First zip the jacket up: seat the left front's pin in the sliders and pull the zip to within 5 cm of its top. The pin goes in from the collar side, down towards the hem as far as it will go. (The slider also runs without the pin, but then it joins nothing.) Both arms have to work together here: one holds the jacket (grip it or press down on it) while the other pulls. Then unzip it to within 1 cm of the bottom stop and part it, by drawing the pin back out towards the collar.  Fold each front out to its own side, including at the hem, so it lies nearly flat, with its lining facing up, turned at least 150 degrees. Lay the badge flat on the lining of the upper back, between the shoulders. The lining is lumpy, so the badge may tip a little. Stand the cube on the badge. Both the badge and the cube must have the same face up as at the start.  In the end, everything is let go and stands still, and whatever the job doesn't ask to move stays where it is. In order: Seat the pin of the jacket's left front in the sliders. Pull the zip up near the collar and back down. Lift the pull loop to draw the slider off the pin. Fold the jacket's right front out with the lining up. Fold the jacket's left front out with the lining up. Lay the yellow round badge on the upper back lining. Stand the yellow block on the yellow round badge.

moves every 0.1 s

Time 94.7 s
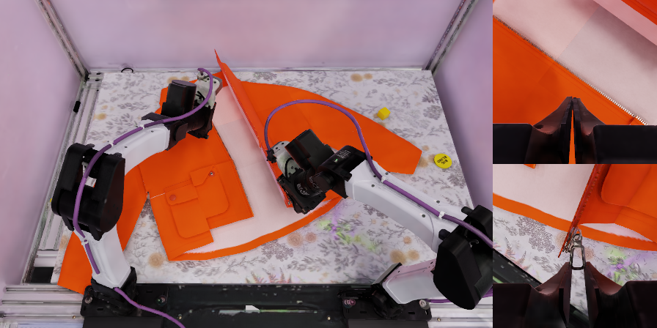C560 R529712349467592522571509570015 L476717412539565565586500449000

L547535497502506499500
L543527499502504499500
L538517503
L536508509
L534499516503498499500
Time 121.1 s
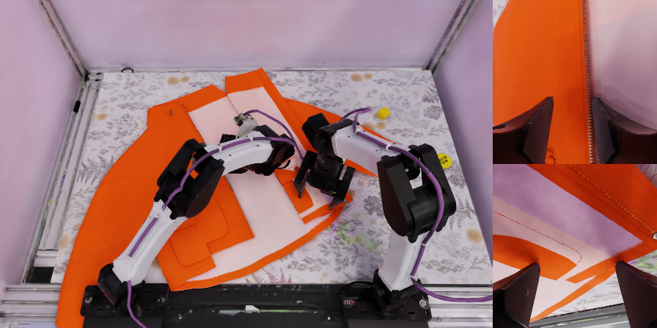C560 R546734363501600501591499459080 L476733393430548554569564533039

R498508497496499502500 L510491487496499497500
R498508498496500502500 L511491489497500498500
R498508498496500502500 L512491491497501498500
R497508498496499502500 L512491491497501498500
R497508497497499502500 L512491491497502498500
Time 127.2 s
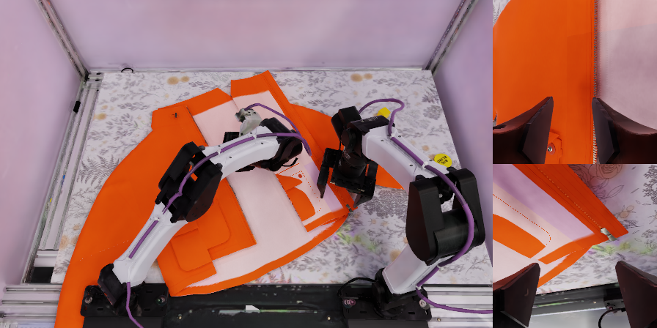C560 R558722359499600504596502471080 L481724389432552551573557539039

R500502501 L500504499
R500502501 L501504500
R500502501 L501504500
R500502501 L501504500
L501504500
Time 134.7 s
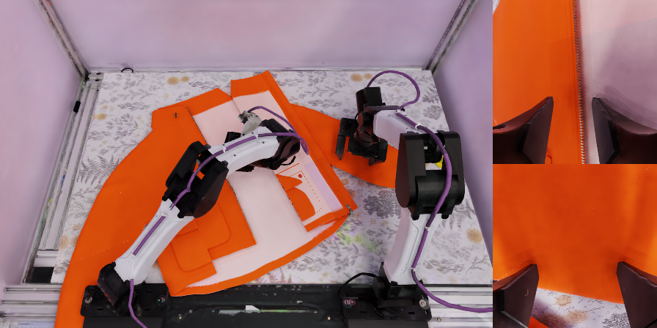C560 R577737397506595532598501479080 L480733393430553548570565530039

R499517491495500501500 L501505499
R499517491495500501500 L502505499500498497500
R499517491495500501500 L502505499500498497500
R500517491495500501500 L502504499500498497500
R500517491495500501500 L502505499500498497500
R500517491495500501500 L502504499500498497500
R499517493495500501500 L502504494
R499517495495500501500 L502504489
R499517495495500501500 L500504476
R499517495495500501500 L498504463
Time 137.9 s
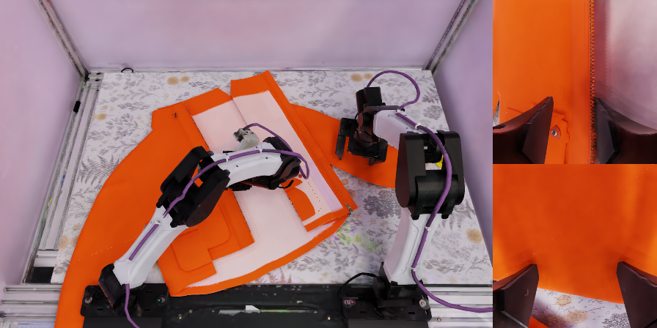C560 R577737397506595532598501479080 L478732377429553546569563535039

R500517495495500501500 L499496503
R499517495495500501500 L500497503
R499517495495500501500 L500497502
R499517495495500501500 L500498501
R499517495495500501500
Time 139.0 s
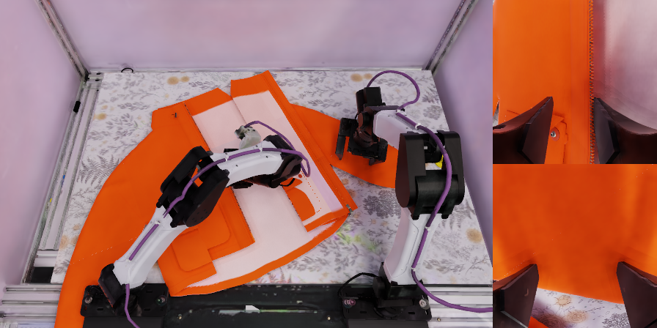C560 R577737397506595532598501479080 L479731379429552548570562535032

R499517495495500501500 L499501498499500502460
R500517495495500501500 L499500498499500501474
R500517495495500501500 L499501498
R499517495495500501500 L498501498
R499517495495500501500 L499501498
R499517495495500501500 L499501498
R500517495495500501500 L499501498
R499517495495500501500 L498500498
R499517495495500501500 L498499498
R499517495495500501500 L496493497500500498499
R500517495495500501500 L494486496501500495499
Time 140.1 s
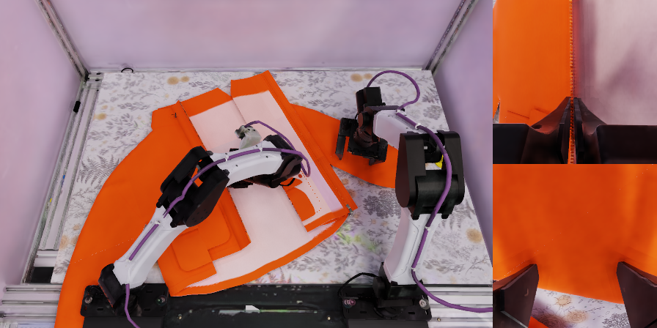C560 R577737397506595532598501479080 L479730379429552548570562535001

R499517495495500501500 L491478495502500492499
R499517495495500501500 L489471493502500490499
R499517495495500501500 L490471493501501491499
R499517495495500501500 L491478493499501492499
R500517495495500501500 L494492495498501495499
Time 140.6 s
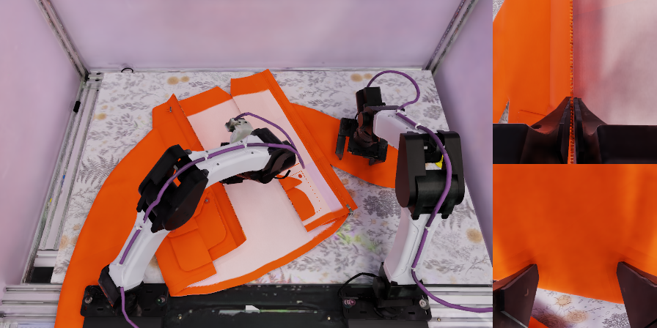C560 R577737397506595532598501479080 L476721378434556551575554538002

R500517495495500501500 L498500497498500496499
R499517495495500501500 L500504498499500497499
R499517495495500501500 L500504498499500497499
R499517495495500501500 L500504498499500497499
R499517495495500501500 L500504498499500497499
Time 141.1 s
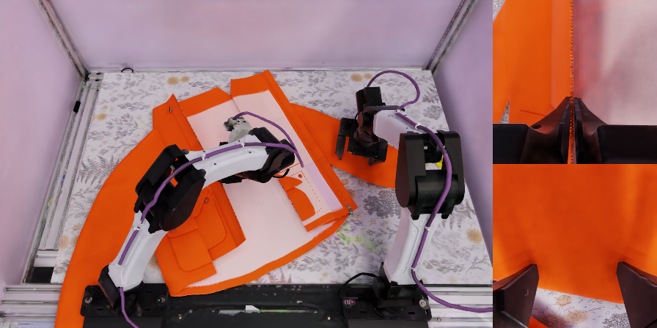C560 R577737397506595532598501479080 L476720378435557551576553537002

R499517495495500501500 L500503497
R499517495495500501500 L499500497
R500517495495500501500 L498499496
R500517495495500501500 L499499497
R499517495495500501500 L499500497
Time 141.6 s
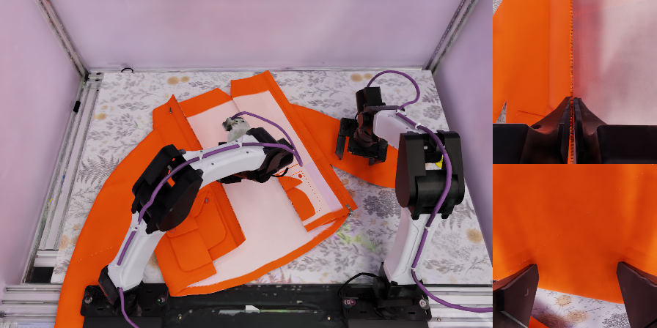C560 R577737397506595532598501479080 L476720378437558551577551537002

R499517495495500501500 L500501497
R499517495495500501500 L500501497
R499517495495500501500 L500501497
R499517495495500501500 L499501498
R499517495495500501500 L499501498
R499517495495500501500 L499501498
R500517495495500501500 L502500499500500496499
R499517495495500501500 L504499501502501491499
R499517495495500501500 L499492500504502486499
R499517495495500501500 L495486498506502482499
R499517495495500501500 L491482496507502479499
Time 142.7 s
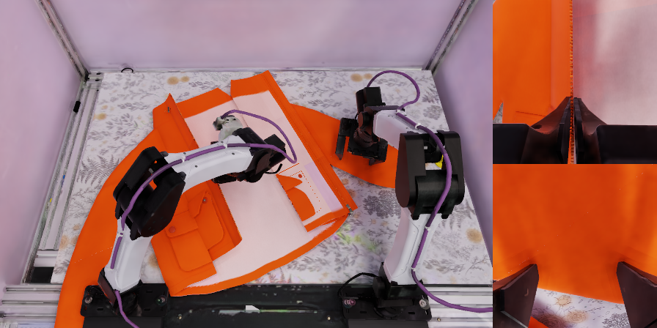C560 R577737397506595532598501479080 L473717376444562554582541539001

R500517495495500501500 L491482496508503477499
R499517495495500501500 L492488496509503475499
R499517495495500501500 L494491497510504473499
R499517495495500501500 L491494495510504471499
R500517495495500501500 L487495494510505470499
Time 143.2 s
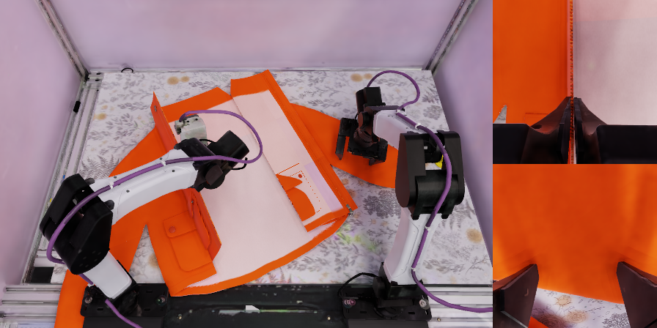C560 R577737397506595532598501479080 L461709371461568562590514541001

R499517495495500501500 L486497493510505470499
R499517495495500501500 L488498494510506471499
R499517495495500501500 L492502495510507473499
R499517495495500501500 L492504496510507474499
R499517495495500501500 L491507496510506477499
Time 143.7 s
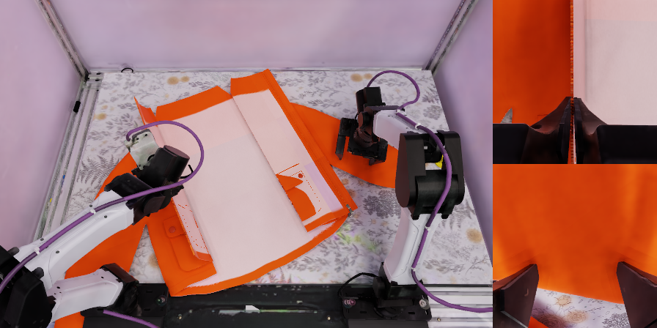C560 R577737397506595532598501479080 L448710364482569570590483539001

R500517495495500501500 L491509496509506479499
R499517495495500501500 L494510497508506481499
R499517495495500501500 L496511499508506483499
R499517495495500501500 L498512500507506484499
R499517495495500501500 L498514500507506486499
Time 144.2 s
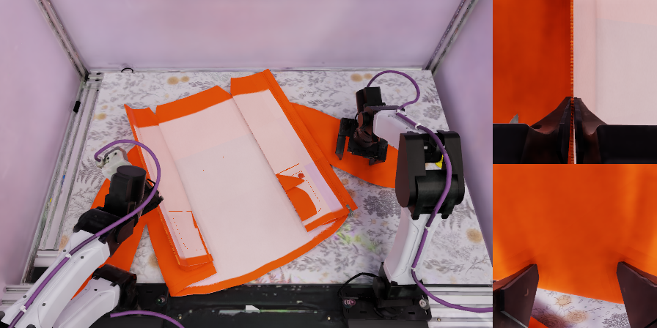C560 R577737397506595532598501479080 L440714361495564577586464536001

R499517495495500501500 L498516500507505487499
R499517495495500501500 L497517499506504488499
R500517495495500501500 L496518499505503490499
R499517495495500501500 L494517499503501492499
R499517495495500501500 L496513500502500494499
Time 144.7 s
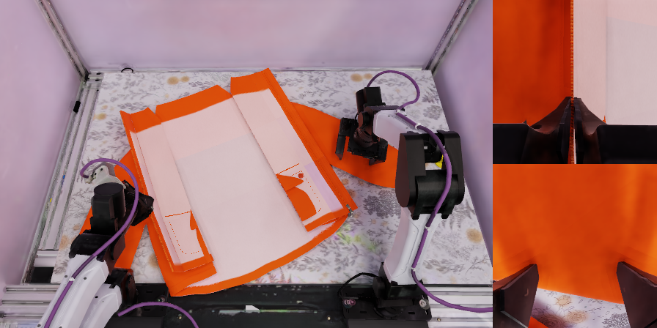C560 R577737397506595532598501479080 L436721359503558581581451532001

R499517495495500501500 L498509501501500496499
R499517492494500501500 L500506502
R500518489493500501500 L500504502
R500511485491500501500 L501504501499500499529
R500504482489500501500 L501504501498500499529
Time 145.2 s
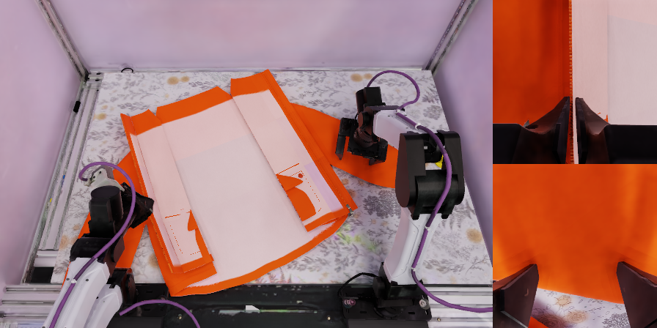C560 R577737397506595532598501479080 L436724357505559580580450532016

R500488484491500500500 L503507496496503499524
R501472487492501499500 L503503497497504499500
R509457494498504497500 L493488499500501499500
R517442507506507495500 L482472503503496499500
R534435514515513492500 L480458504505495500500
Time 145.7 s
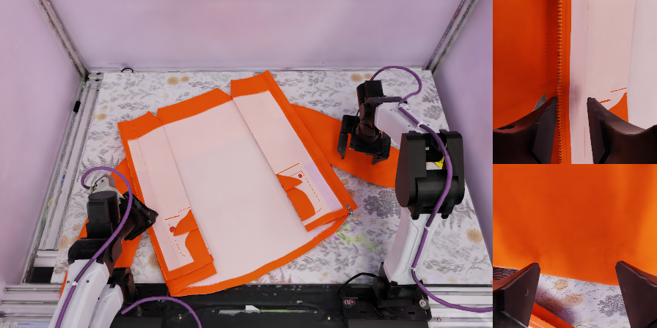C560 R578733395508596526597497478080 L435729350509569571580452536029

R547430516522518490500 L485445507508496501500
R564439515527525487500 L493438506510499501500
R574451514529529485500 L495439501509499501500
R582469506529532483500 L493440500509498501500
R588479502528535482500 L492438502510497502500
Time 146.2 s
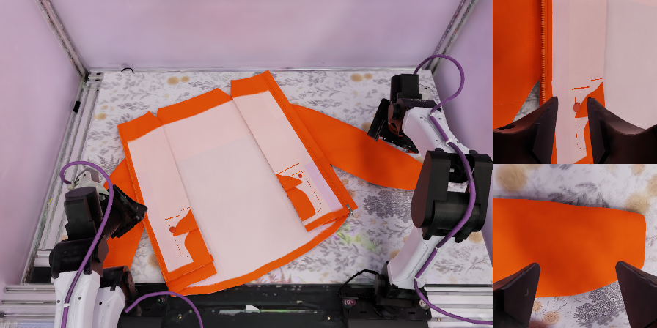C560 R602719398534583543585492448080 L433711347509565575579450535029

R588477504531534482500 L492446506510497502500
R587469510534533481500 L492454509511497503500
R577476512533529482500 L492466511510497502500
R568487511530526483500 L492473514509497502500
R552509504520521487500 L492474516510497502500
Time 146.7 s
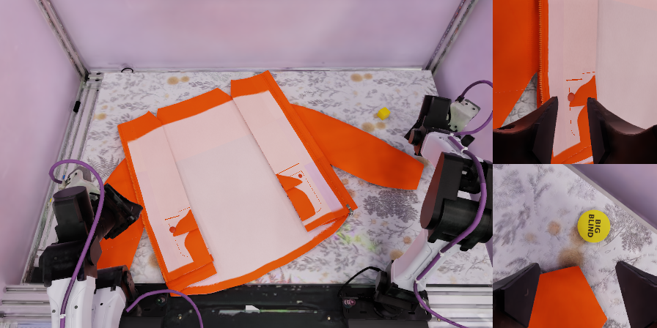C560 R629721395564563544559496420080 L433705344509565575579450535029

R541529497512517491500 L492473518510497503500
R526524498507511494500 L492472519511497503500
R516508500506507495500 L491472520511497503500
R511488507508504495500 L492474519511497503500
R510480510508503495500 L492481517509497502500
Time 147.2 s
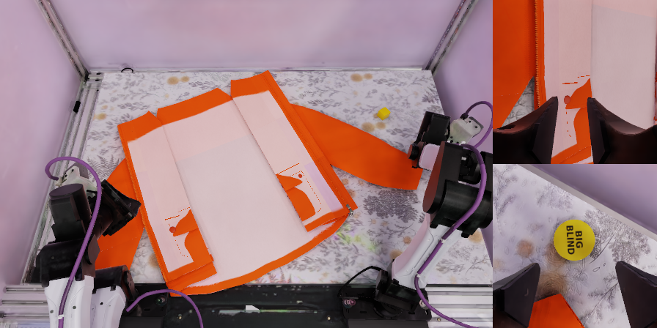C560 R636732393571559539551496414080 L432700345508562578579449533029

R508484507506502497500 L494488514507497502500
R507486505505502497500 L495491510505497502500
R506487504504502498500 L497493507504498501500
R505488504504502498500 L498496504
R504490503503501499500 L500498502
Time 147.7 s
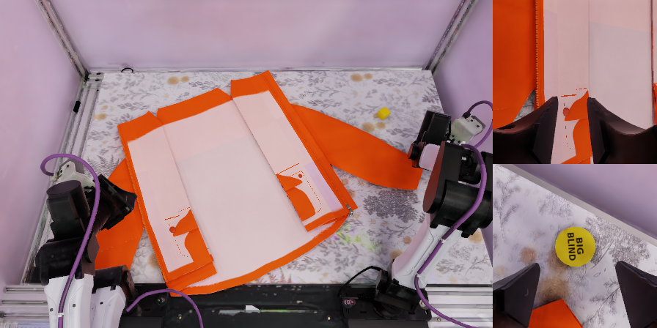C560 R637731394573556539549497413080 L430698348504558581580449532029

R503491503
R502491503 L502501499
R501492504 L502501499
R500494504 L502501499
R499497503 L501501499
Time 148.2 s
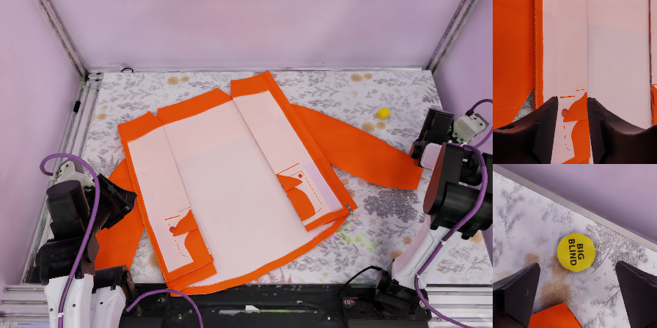C560 R638728394573555540549499413080 L430698349504558582579449532029

L501501499
R498502500 L501501499
R498502500 L501501499
R498502500
R499502500
R499502499 L501501499
R499502499 L501501499
R499502499 L501501499
R499502500
R499502499 L501501499
R502509501
R505516503
R508525506
R511535507
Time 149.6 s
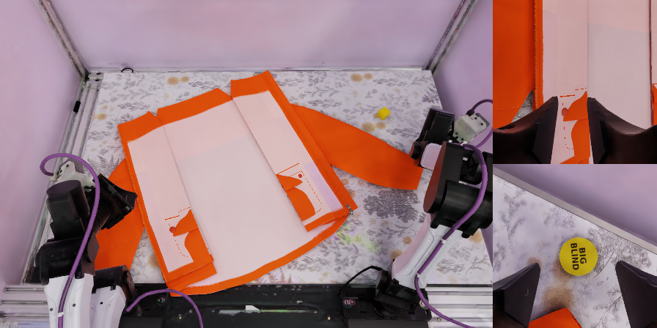C560 R639730395574554541548500412080 L430698348505558581579448532029

R510537506
R509529507
R507518508
R506512508
R505510506
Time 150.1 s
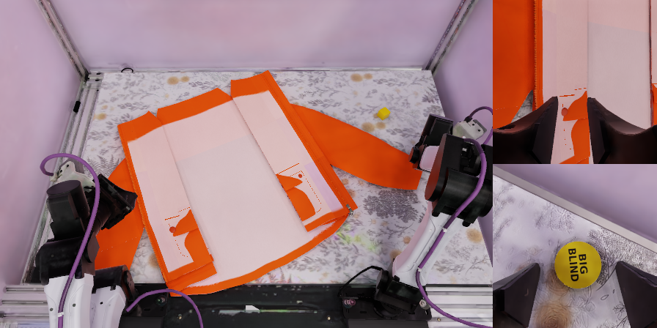C560 R641737397574555540547500412080 L430698348505558581579448532029

R503511503
R502511502498498500460
R502511501497498500460
R502511501497498500470
R502512500497499500492
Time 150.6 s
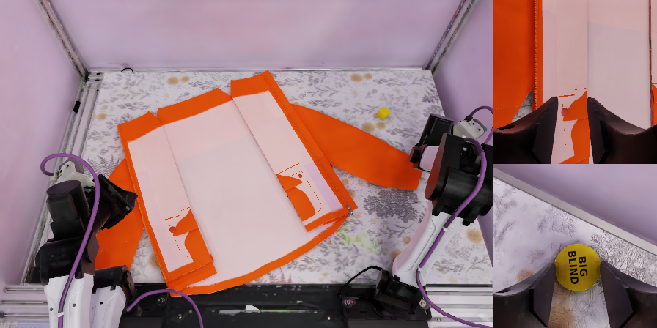C560 R642737398574553541548501412048 L430698348505558581579448532029

R501511499497499500492
R499511497497499501492
R498511495496499502490
R497511494496500502490
R497511494496500502490
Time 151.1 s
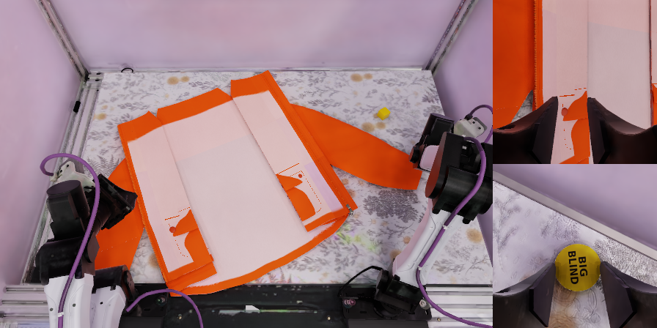C560 R643737399574552542549501413048 L430698348505558581579448532029

R497511494496500502490
R497506494497500502490
R497502494497500502490
R497483494496500502490
R497464494496500502490
R497461493497500502490
R497458495
R500461501504501499490
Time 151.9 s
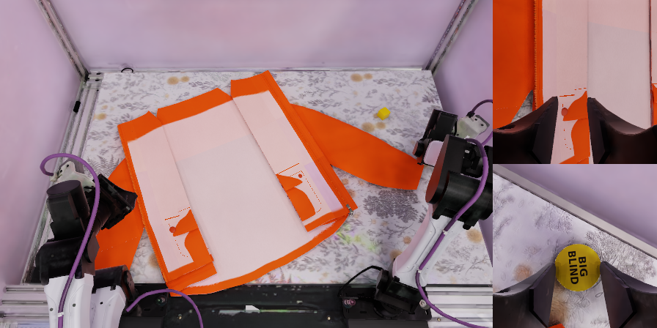C560 R642734396572559538550496413048 L430698348505558581579448532029

R502466504505501498490
R503469506506501497490
R504468507507501496490
R504466509508501496490
R505466510509501496490
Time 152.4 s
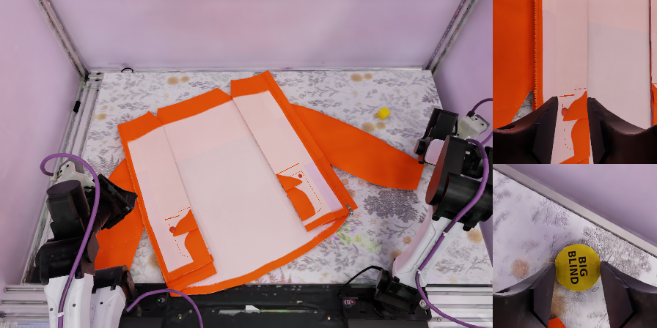C560 R641733395571560537550494413048 L430698348505558581579448532029

R504468509509501496490
R504475507507501496490
R502486504504501498490
R502496503
hold
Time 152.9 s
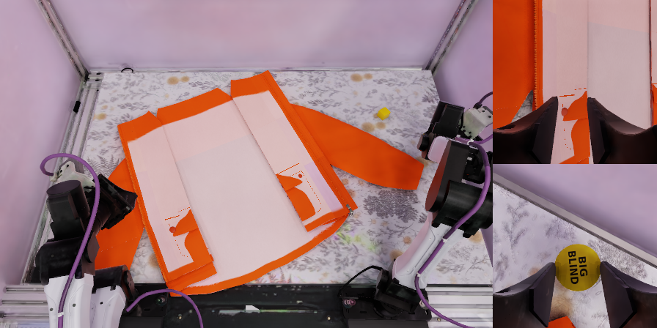C560 R642725397572556541550499413048 L430698348505558581579448532029

R501502500
R501503500
R501503500
R501503500
R500503500
R500503500
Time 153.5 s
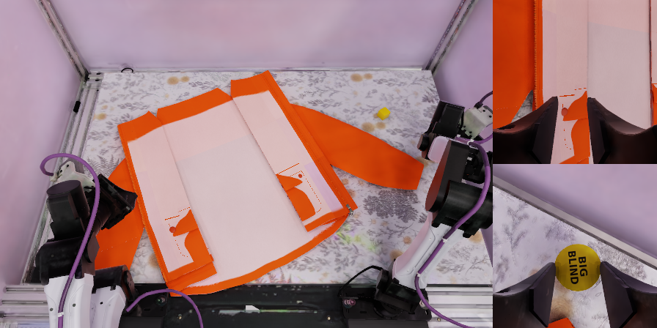C560 R643725398573555540549499413048 L430698348505558581579448532029

R500504500
R500504499
R494501501500498500490
R488497502499496500490
R474490504499492500490
R460484505499488500490
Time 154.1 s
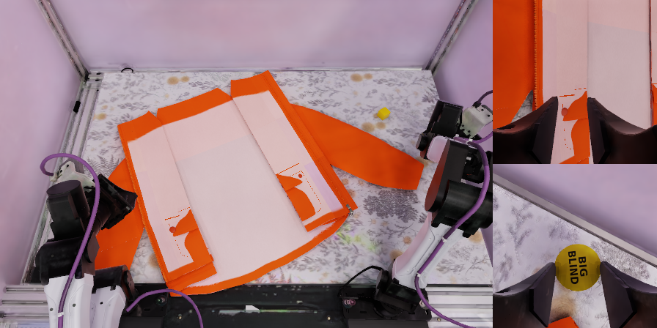C560 R640724399572554542551500414048 L430698348505558581579448532029

R444476506499483500490
R435471504498479500490
R429475502497477501490
R426484501495476501490
R422498500493475501490
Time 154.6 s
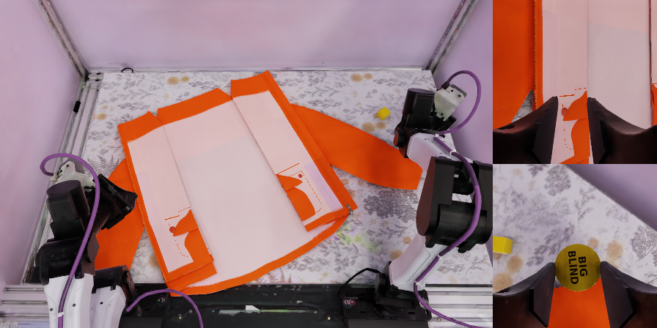C560 R617711406562550561569503428048 L430698348505558581579448532029

R421506499492474501490
R414510500492472500490
R409509501492470500490
R399507504494466500490
R392506506494464499490
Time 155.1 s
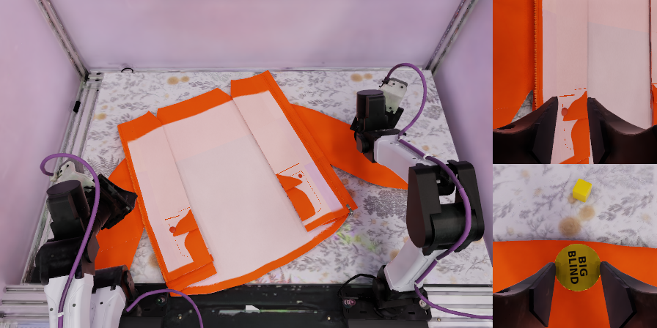C560 R582712411538552576589501455048 L430698348505558581579448532029

R388505509495462499490
R384504514496460499490
R385506515496460499490
R387507514496461498490
R394505512497463498490
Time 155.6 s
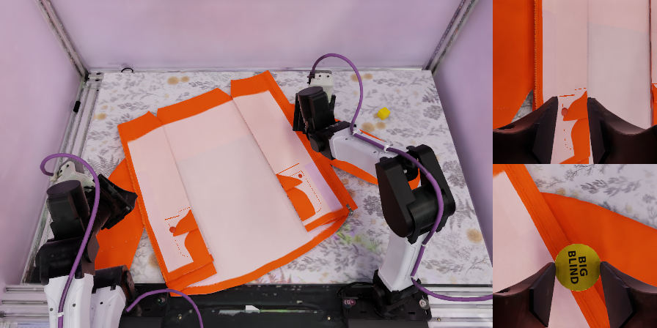C560 R539712418501553585600501498048 L430698348505558581579448532029

R399504510498464498490
R411506507497467498490
R419509504497470497490
R424516502496471497490
R426521500496471497490
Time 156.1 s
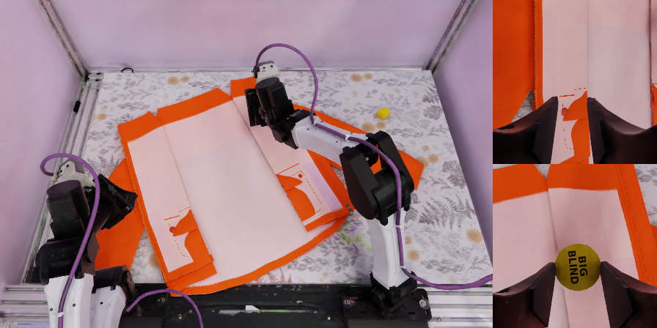C560 R509712424475551582596501528048 L430698348505558581579448532029

R427527499496472496490
R430530498496472496490
R438529496496474496490
R446526494496476497490
R462520492496481497490
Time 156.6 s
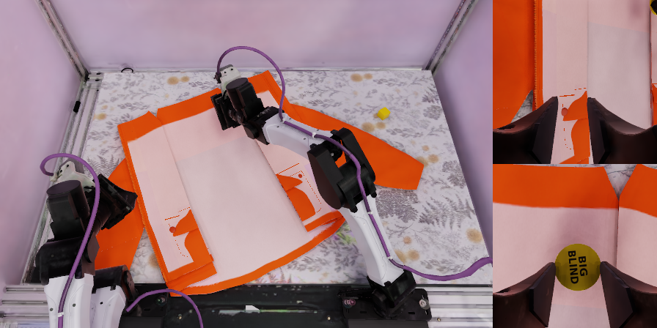C560 R483722429455553572585500553048 L430698348505558581579448532029

R473514491497485498490
R484510489497489498490
R489506489498491498490
R491505489498492498490
R491505490498492498490
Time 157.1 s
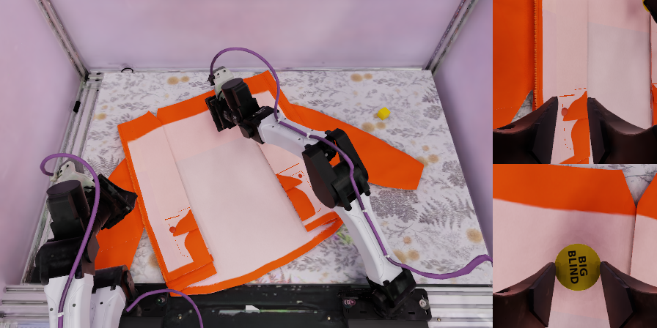C560 R479724429452553569582500557048 L430698348505558581579448532029

R492505490498493498490
R492505490498493498490
R493506491498494498490
R495505493498496499490
R498503496
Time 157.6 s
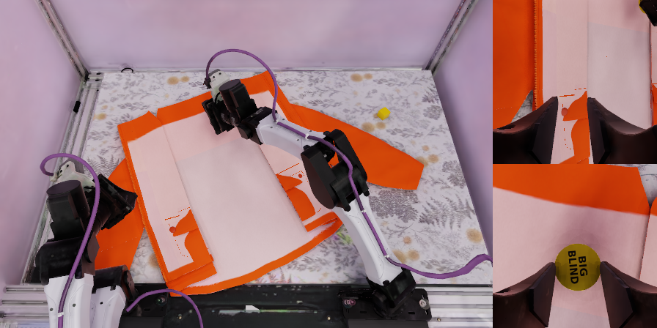C560 R477725426448555565578500562048 L430698348505558581579448532029

hold
hold
R502499502
R502499502
R502499502
R502499502
R501499501
R501499501
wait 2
R498502506
R496504511501500501490
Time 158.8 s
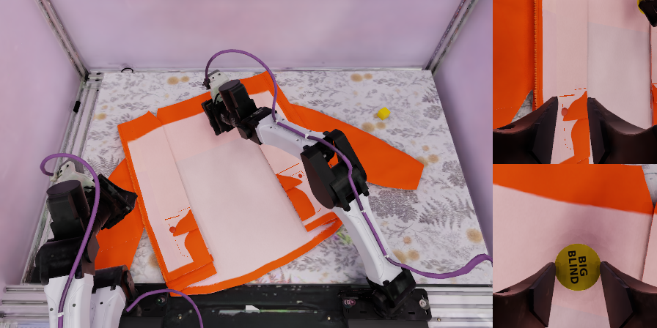C560 R476725427448555565578501563048 L430698348505558581579448532029

R490508519502501502490
R488514523
R489517522501501501490
R493518518
R499517512
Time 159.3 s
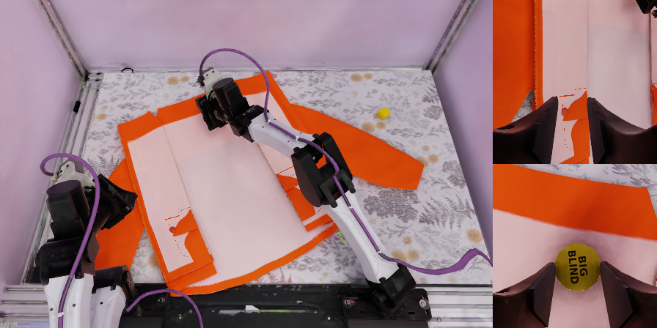C560 R471730434446552566578501563048 L430698348505558581579448532029

R500514509
R502510506
R502507504
R502506503
R502506503
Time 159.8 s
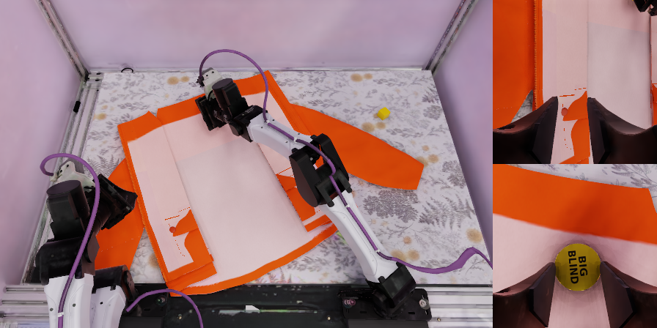C560 R471731436447552567578501562048 L430698348505558581579448532029

R503506503
R503506502
R503506502
R503506502
R503506501
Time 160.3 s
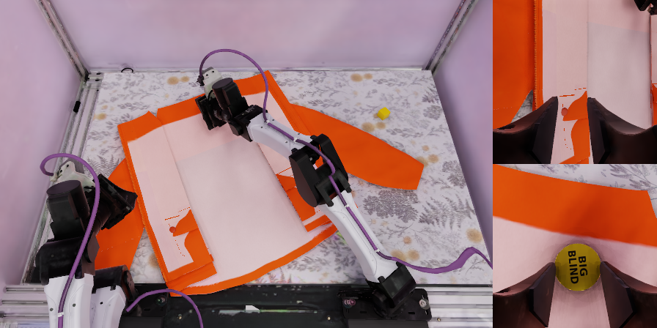C560 R471731436447552567578501562048 L430698348505558581579448532029

R503506500
R502506499
R502506499
R502505499
R502505499
R502505498
R501505498
R502505499
R501505498
R501505498
R501505499
R501505498499500499520
R501505498499500499520
R501504499500500499516
